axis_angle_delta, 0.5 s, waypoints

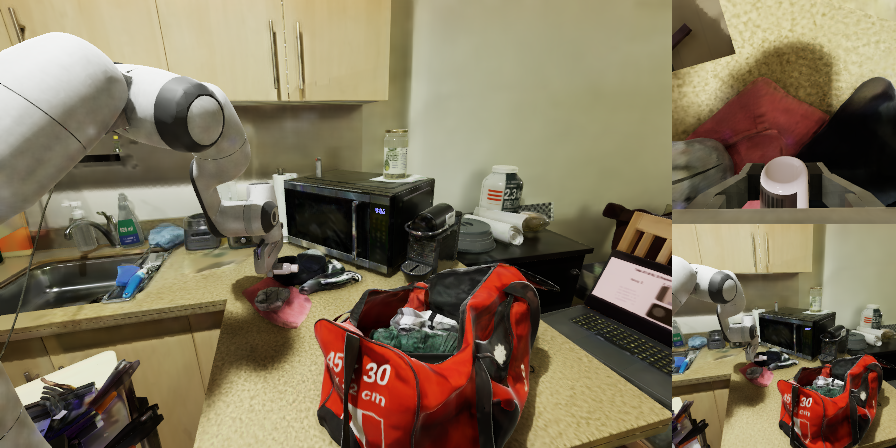R 573 344 69, 4 0 -100, 72 69 3, 34. Camera 162 -434 515, 63 71 -33, 74 -67 -3

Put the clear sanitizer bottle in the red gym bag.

position: -1.4 -0.7 4.4; rotation: 0.02 1.00 -0.08 2.1; gripper: 3.0
